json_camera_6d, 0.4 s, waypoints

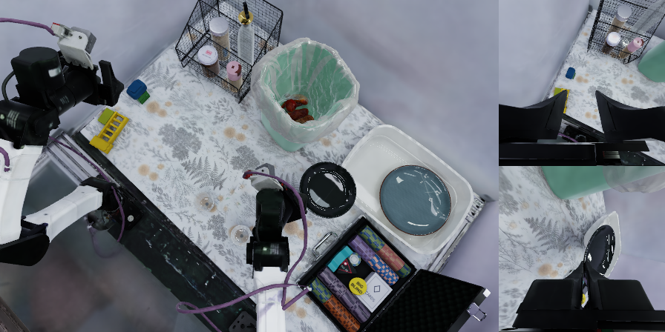R 139 82 808, 45 -51 74, 66 -37 -65, 4. L -342 -205 735, 25 -62 74, 96 28 -8, 59. Camera 963, 0 -24 -97
{"right": {"position": [0.139, 0.082, 0.808], "rotation": [-0.605, -0.778, -0.170, 0.660, -0.370, -0.654], "gripper": 0.004}, "left": {"position": [-0.342, -0.205, 0.735], "rotation": [0.161, -0.732, -0.662, 0.956, 0.283, -0.080], "gripper": 0.059}}

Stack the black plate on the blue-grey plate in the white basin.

{"right": {"position": [0.309, 0.065, 0.802], "rotation": [-0.315, -0.942, -0.117, 0.674, -0.135, -0.726], "gripper": 0.000}, "left": {"position": [-0.342, -0.205, 0.735], "rotation": [0.162, -0.732, -0.662, 0.956, 0.284, -0.080], "gripper": 0.059}}
